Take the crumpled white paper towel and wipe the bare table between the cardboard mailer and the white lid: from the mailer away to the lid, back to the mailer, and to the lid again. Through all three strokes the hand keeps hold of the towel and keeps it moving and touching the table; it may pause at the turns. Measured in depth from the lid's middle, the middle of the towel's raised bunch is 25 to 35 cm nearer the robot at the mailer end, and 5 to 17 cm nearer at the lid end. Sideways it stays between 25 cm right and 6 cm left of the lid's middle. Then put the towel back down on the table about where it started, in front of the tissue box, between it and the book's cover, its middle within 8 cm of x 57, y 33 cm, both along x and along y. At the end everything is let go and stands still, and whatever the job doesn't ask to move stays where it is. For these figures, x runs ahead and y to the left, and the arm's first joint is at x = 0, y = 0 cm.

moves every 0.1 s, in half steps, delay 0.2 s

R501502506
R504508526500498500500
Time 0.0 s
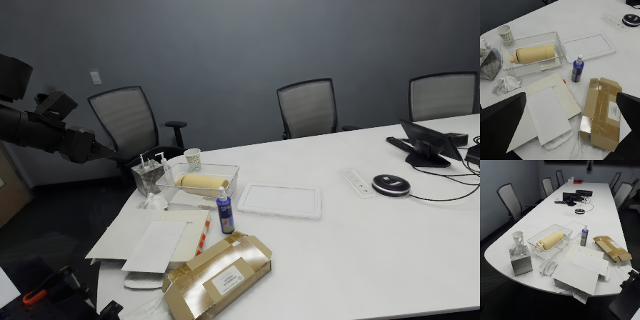C527 R421553369542564564583501445086

R508516553500494500500
R508528580498492500500
R507542600498490502500
R501558619498488502500
R493574634498486502500
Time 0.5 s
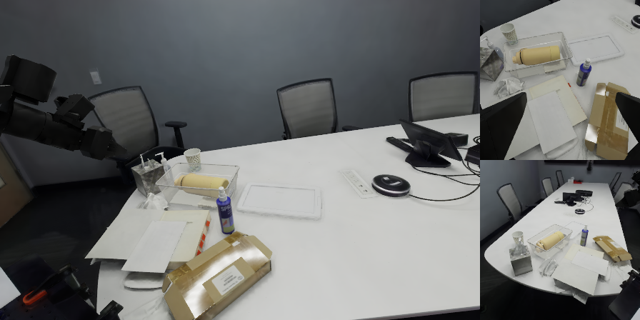C527 R422560384538565565586500449086

R481592644496484501500
R467608644496484501500
R454624640496484503500
R440638632496482503500
R432644619498482500500
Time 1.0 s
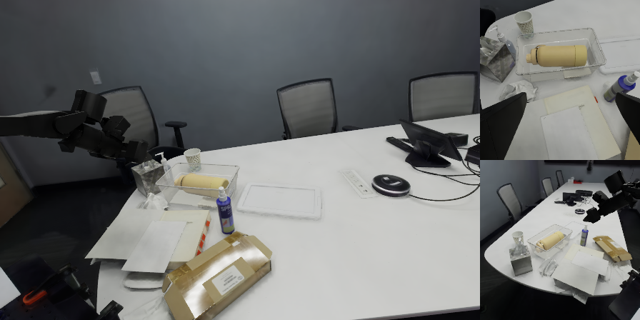C527 R416586419528568567592500461086

R426648600498484500500
R423644582498486500500
R424636562498486500500
R432622544498488500500
R442600531498492500500
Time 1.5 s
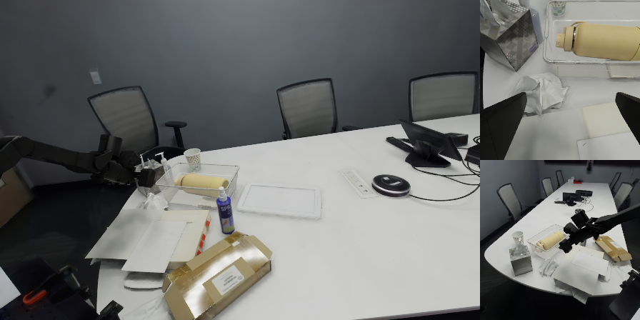C527 R398624441518571569597500475086

R457574521500494500500
R475542512
R493516505
hold
R500496502
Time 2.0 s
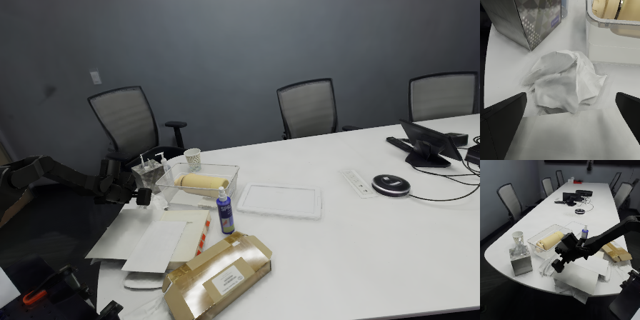C527 R388641445514571569598500480086

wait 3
R501506510500500500495
R503514518500500500495
R503516522500500500492
R505518520500500500492
R505514518500500500492
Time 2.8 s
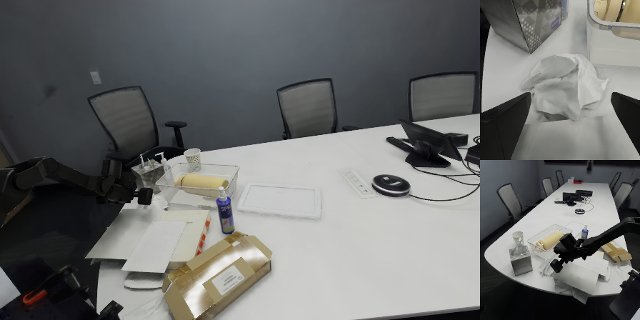C527 R389643448514571569598500480080

R502512516500500500496
R502510514500500500492
R502508512500500500492
R502508512500500500492
R501510510500500500492
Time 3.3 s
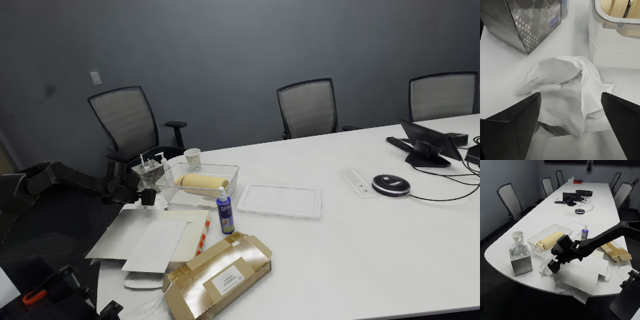C527 R389646451515571569598500479061

R501508510500500500492
R501508510500500500492
R503506510502500500495
R503504508
R501506506
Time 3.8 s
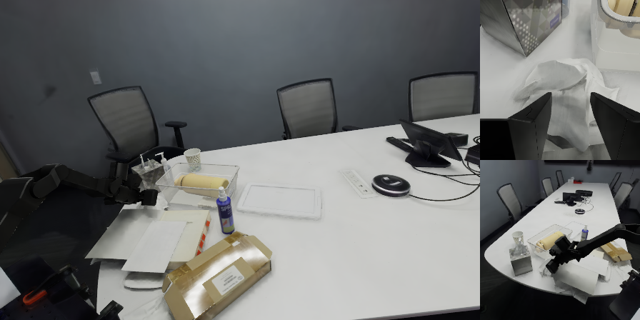C527 R389648454515571569598500479043

R501504508
R501504508
R501506506
R501506508
R501506508
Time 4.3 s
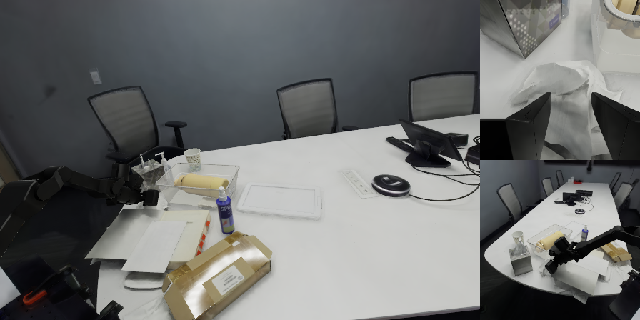C527 R390649455515571569598500479039

R501506508
R501504508
R503502506
hold
hold
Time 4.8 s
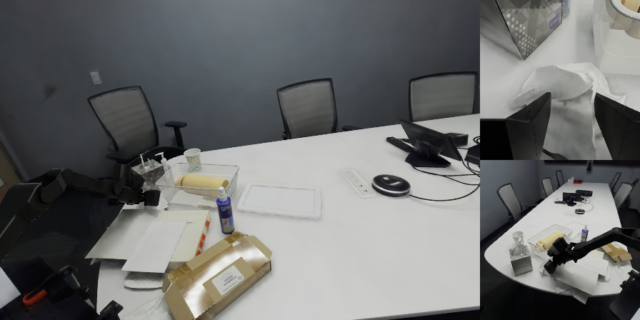C527 R390651457515571569598500479039

R500500500500500500495
R500500500500500500495
R500500500500500500492
R500500500500500500492
R500500500500500500495
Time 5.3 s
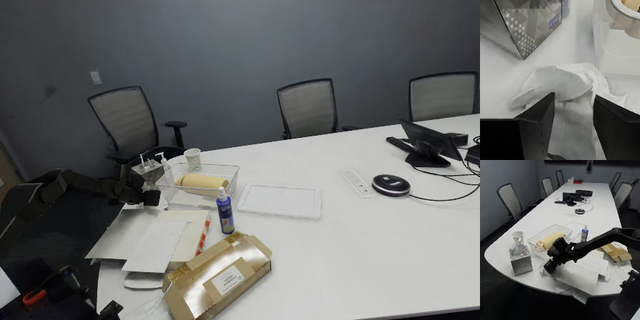C527 R390651457515571569598500479031

R500500500500500500492
R500500500500500500492
R500500500500500500493
R500500500500500500493
R500500500500500500495
